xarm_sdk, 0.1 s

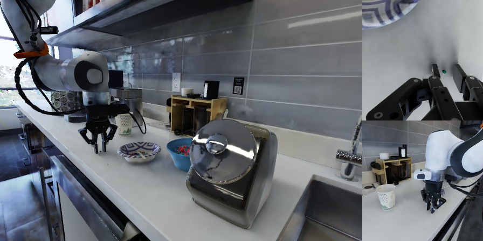R 429 131 13, 0 0 -100, -94 33 0, 26. Camera -6 -442 280, 86 46 -22, 48 -88 3
arm.set_servo_cartesian([429.2, 131.0, 12.6, -179.8, 0.2, -109.2])
arm.set_gripper_position(248)

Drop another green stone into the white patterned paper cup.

arm.set_servo_cartesian([429.8, 131.1, 10.0, -179.8, 0.2, -109.2])
arm.set_gripper_position(256)
